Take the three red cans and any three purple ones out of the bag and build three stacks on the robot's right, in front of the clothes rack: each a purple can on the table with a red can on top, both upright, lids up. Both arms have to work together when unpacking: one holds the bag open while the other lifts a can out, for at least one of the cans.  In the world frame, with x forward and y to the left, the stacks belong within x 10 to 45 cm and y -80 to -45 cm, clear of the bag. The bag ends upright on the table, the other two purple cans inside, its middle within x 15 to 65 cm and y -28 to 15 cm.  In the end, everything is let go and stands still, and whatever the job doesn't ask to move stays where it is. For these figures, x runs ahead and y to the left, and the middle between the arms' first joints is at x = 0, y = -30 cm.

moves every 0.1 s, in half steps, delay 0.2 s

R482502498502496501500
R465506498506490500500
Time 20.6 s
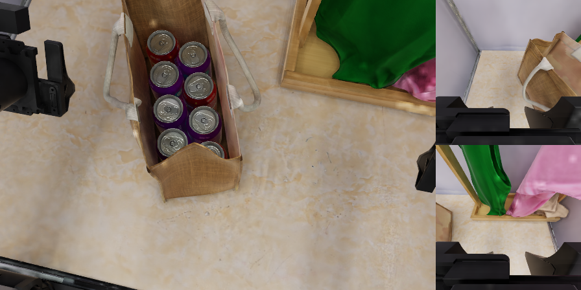C574 R582636284514568572598500482074 L432635314514569572598500481073

R424514493512478502500
R389528489516470504500
R361546485518462504500
R351550488519460505500
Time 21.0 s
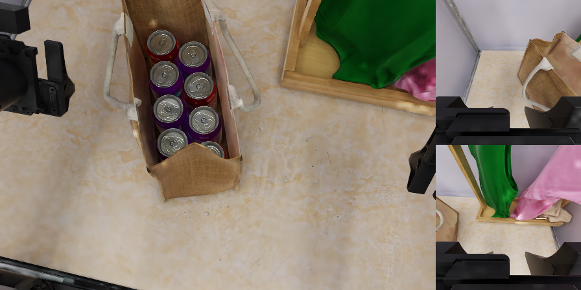C574 R575634284508563577599500489074 L432635314514569572598500481073

R350546492523462506500
R353540495525464507500
R354534498527466508500
R354532498530466507500
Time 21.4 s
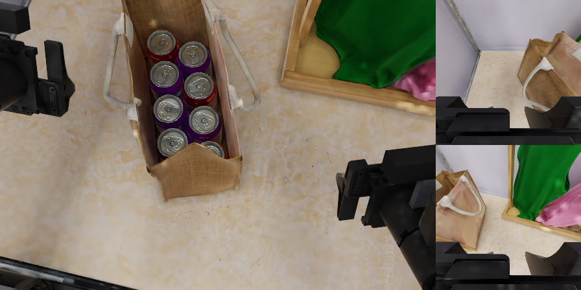C574 R548640280485554583599501517074 L432635314514569572598500481073

R364528499527472508500
R376526501524476509500
R394524506519486507500
R406528506513490505500
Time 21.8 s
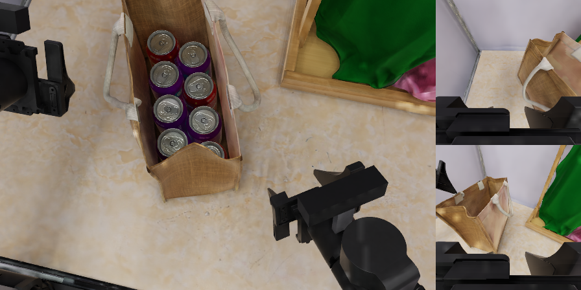C574 R523642278463541583591500541074 L432635314514569572598500481073

R433530503506496502500
R458532504501500503500
R483532505
R495532502496506499500
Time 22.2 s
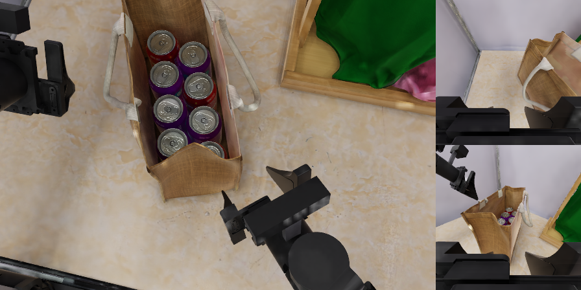C574 R507641278453532583587499549074 L432635314514569572598500481073

R500538500492506497500
R501542498491504495500
R501544498491504495500
R501544498491502495500
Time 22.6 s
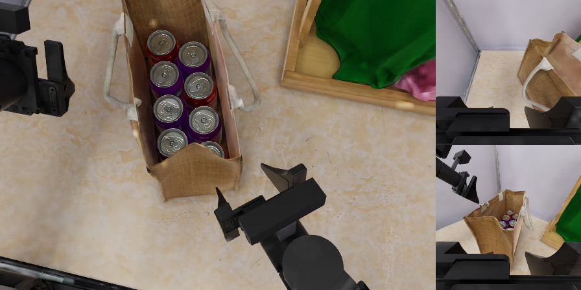C574 R506640279454528584587499549074 L432635314514569572598500481073

R501542496491502495500
R504532495493502495500
R504518495
R501508496
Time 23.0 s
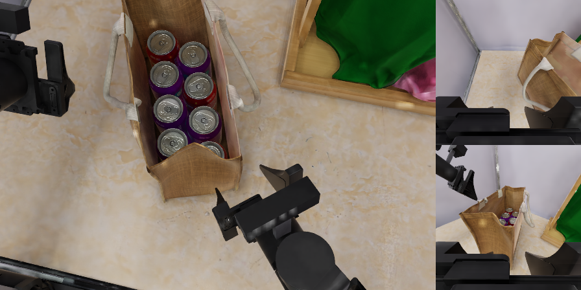C574 R506644279455531584588499548074 L432635314514569572598500481073

R501504498
hold
hold
hold
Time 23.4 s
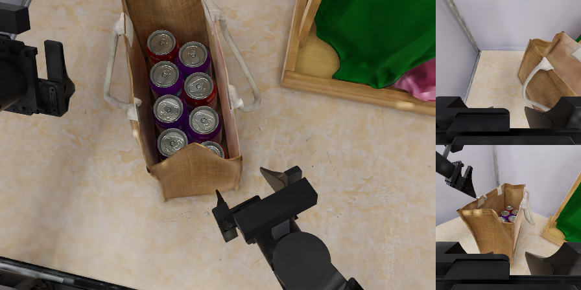C574 R506645279456532584588499547074 L432635314514569572598500481073

R496502511
R492502523
R486500539
R478486554
R475464568506498507500
R471446574511498510500
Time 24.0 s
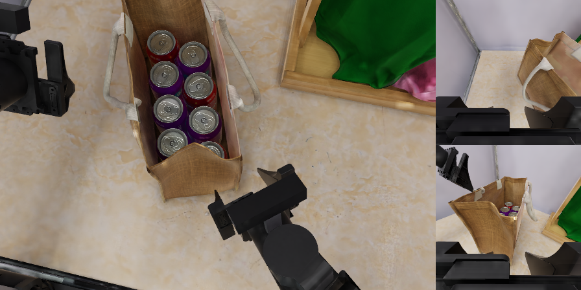C574 R505650279457537583588498547074 L432635314514569572598500481073

R471444562513494511500
R474450548512494509500
R482458532510494508460
R486458527511494506460
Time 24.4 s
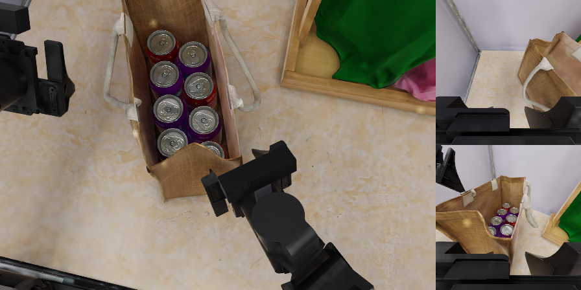C574 R503651288459538583589498545074 L432635314514569572598500481073

R493458525511498506460
R500460528509502503461
R504460529510504502472
R506460530510504502473
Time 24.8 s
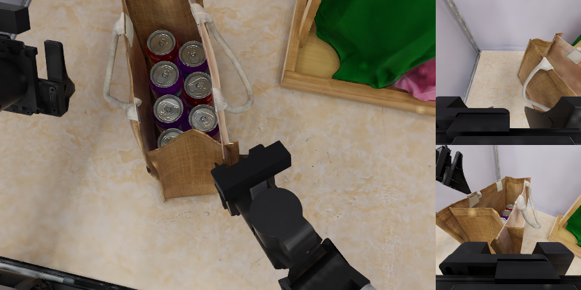C574 R500651288454537581587501549029 L432635314514568572598500481073

R504462529512504502473
R505462527514506503474
R506462525515506501490
R507462526515506501490
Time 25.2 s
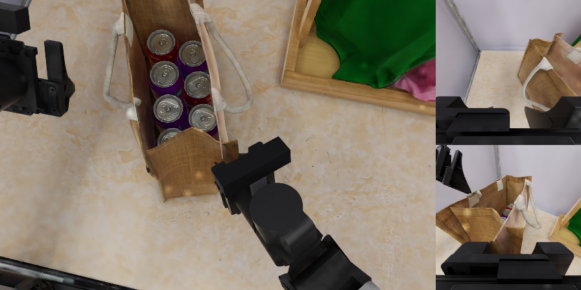C574 R500651288453539579586502550027 L432635314514568572598500481073

R506462525514506503490
R506462525516506504490
R506462525516506504490
R506462525516506502490
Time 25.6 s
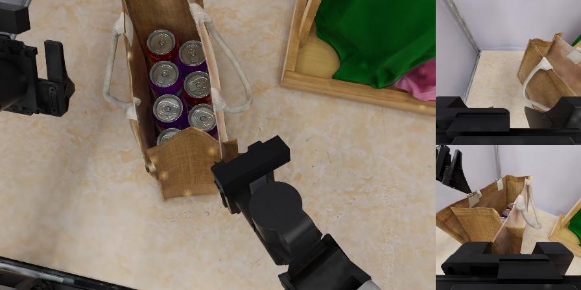C574 R500651288453539579586502551026 L432635314514568572598500481073

R506462525516506502490
R506462524516506504490
R506462524516506504490
R506462525516506504490
R506462524516506504490
R506462524516506504490
R506462524516508502490
R500500500500500500490
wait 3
R506498489
R510498478
R516496461
R522496451
R523496449
R525498449500502500476
R526498452498504499476
R526498452498504499477
